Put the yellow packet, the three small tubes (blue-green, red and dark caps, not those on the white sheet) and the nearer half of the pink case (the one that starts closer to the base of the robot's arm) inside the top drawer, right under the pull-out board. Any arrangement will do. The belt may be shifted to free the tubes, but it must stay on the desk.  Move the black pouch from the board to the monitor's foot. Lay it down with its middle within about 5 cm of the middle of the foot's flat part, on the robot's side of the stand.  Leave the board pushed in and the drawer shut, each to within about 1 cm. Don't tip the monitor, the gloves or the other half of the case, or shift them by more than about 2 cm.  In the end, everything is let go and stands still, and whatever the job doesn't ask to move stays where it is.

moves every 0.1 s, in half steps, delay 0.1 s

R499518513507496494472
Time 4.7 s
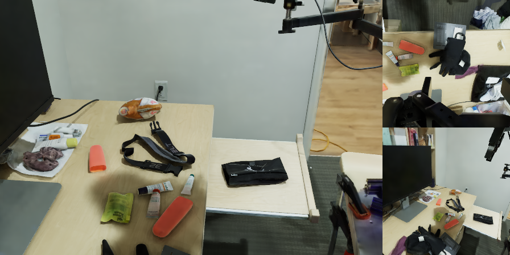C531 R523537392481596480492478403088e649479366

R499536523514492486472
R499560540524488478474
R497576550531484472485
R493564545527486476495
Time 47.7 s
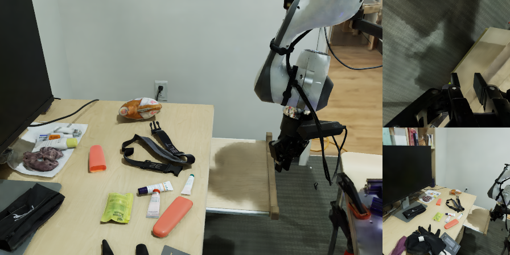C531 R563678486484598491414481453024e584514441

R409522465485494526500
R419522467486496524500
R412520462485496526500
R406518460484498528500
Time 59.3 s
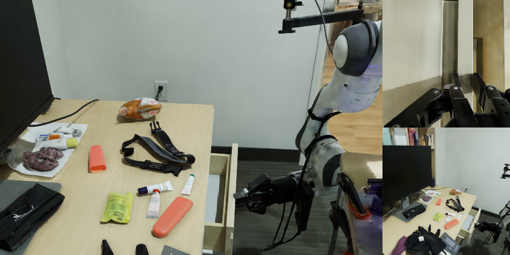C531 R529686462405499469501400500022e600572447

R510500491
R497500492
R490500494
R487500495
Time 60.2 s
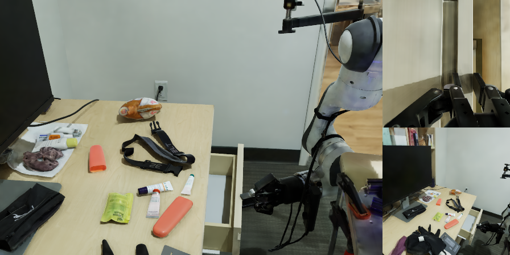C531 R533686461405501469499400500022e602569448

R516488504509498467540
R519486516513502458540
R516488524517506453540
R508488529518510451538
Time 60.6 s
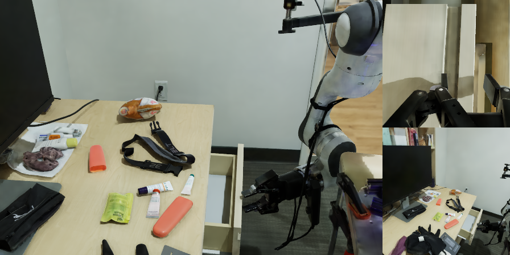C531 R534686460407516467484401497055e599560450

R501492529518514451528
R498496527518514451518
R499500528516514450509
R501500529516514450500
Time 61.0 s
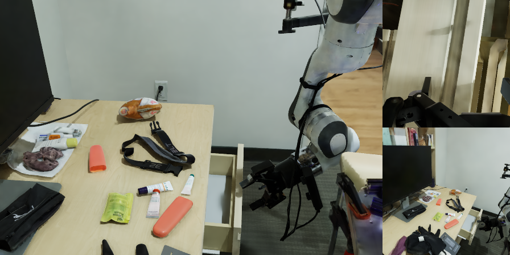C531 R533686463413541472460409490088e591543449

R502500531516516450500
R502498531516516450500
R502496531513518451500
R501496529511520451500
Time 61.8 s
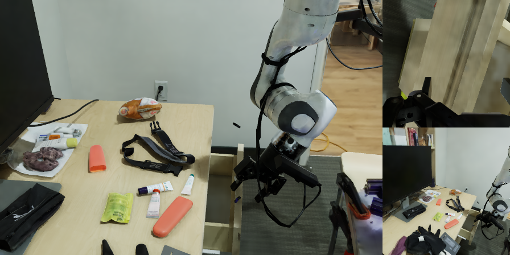C531 R534687466445582487419443485088e570524439

R498496521508528460500
R495498517506526464500
R495498517505522476500
R495500517503518488500
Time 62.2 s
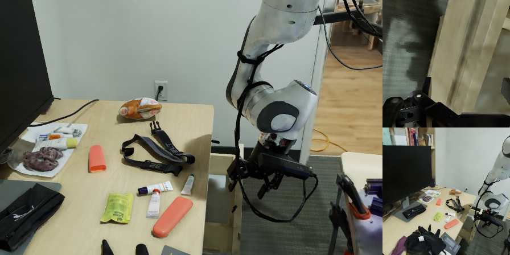C531 R534686466466594495407465490088e561521432

R496502520501514498500
R500504522499514502500
R501504524501512503500
R499504523501512503500
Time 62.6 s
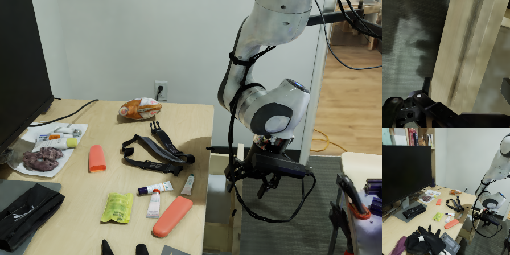C531 R534686466468595496406468492088e559521430

R496504520501510503500
R492504519500508504500
R492504514
R493506508
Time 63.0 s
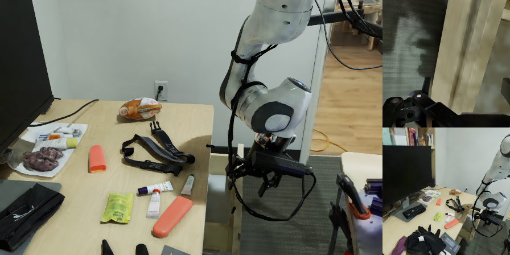C531 R535685468467594498406467496088e559521431

R494508500
R495508496
R496508494
R495506496
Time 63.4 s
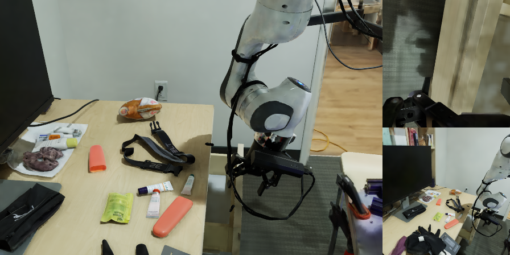C531 R534686469467594498406466497088e559521431

R497504497
hold
hold
hold
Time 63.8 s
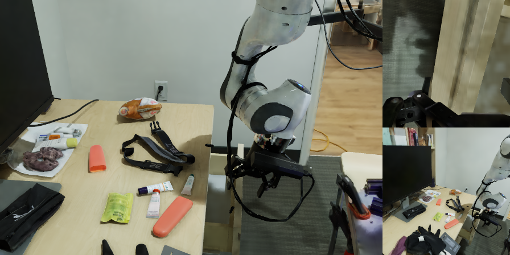C531 R534686468466594498406466497088e559522431

hold
R503510499502498494500
R505522498502500490500
R509532499502502486500
R513542499503502482500
R516542498502504479500
R518540499503504477500
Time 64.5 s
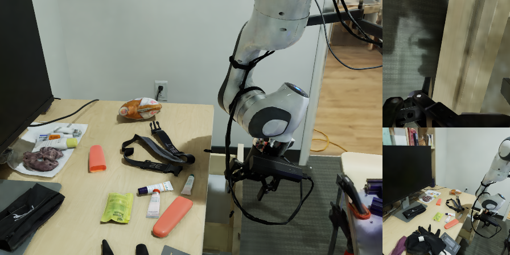C531 R534690468469595498405469497088e558525432

R524528499503504477500
R530516501502504479500
R535506504502504479500
R539500505503504482500
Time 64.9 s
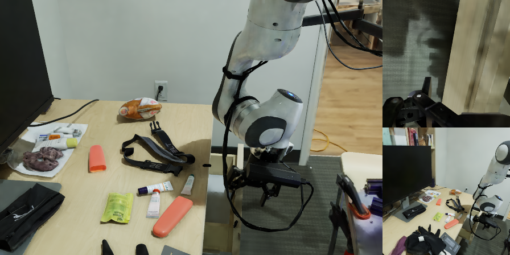C531 R536694467475597498403475499088e555528431

R542496504504504480500
R547494502503504477500
R561490499502508468500
R573484495500512459500
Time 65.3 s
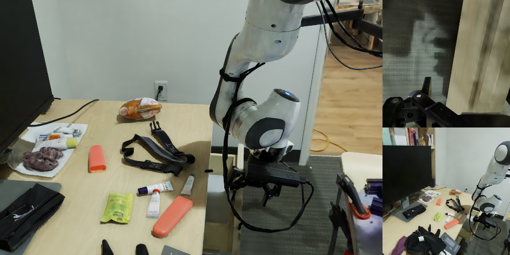C531 R538694467479598499402480502088e553529429

R590478491500514448500
R599472486502518442500
R606468478499524444500
R612468474498530447500
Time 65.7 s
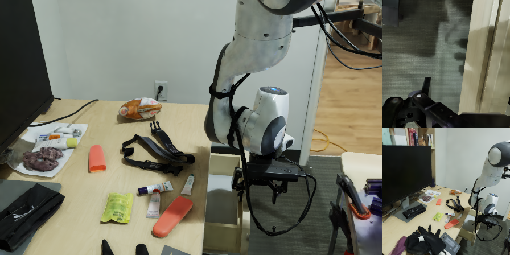C531 R546693466499600497400499509088e545529421

R622468472495536453500
R632470472493538454500
R610476478495530465500
R586450485497522475500
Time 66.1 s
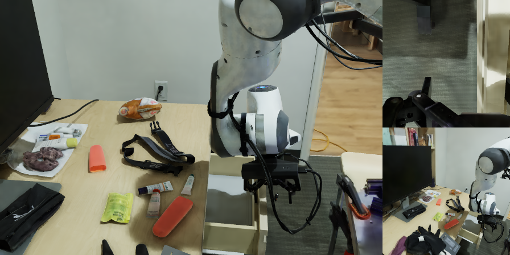C531 R558691463518598493405519524088e536530408

R562424491499516480500
R528390496501510487500
R499362497500506494500e512388444
R460348497500500500500e521370437
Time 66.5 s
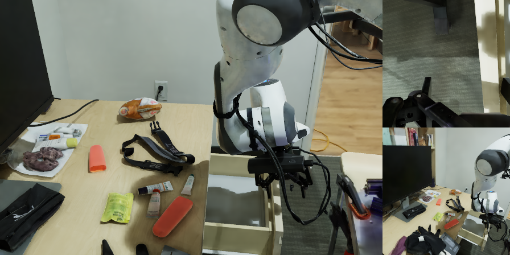C531 R565684463526596491409527530088e534528403

R428346492500496506500
R407350490499494508500
R401356488499492508500
R394370478499492508500
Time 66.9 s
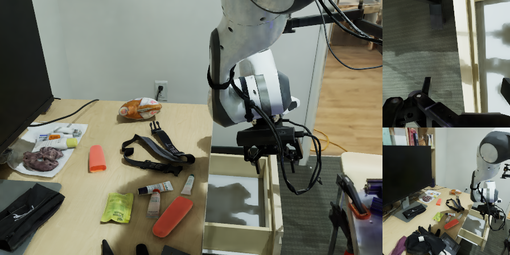C531 R554665467523597494407524527088e536514395

R391382471499490508500
R400412459499492508500
R409436452498494506500
R419454450498494504500
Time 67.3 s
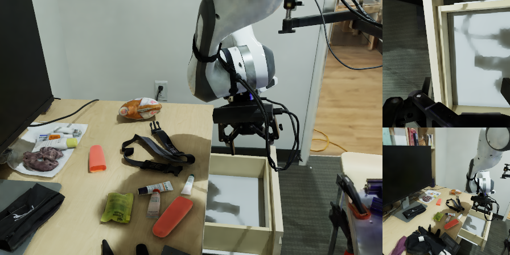C531 R536651465517598495404518521088e539504387

R449468462
R449474462500496500500
R443480459500496500500
R428482453499496502500
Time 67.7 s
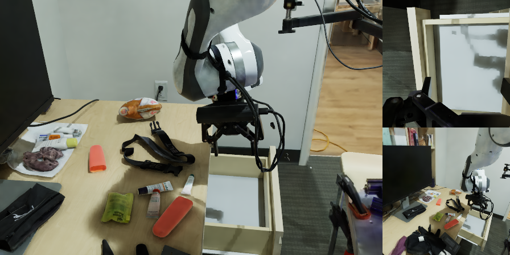C531 R526648459515599496403516518088e539501382

R440482461
R436484456499498502500
R432486455499496502500
R423486451498496504500
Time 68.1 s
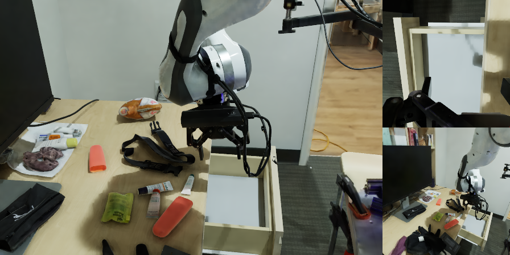C531 R515648453513599497402513514088e539501377

R439486460
R437486459499498502500
R433486458499496502500
R422488453501496503500
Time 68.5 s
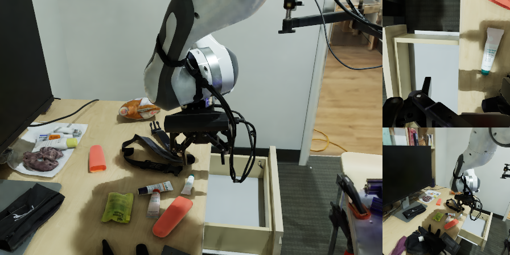C531 R504647448510599497401511511088e538501375

R439490460
R437492459502496501500e501498487
R434494460502496501500e498502488
R424494458502494501500
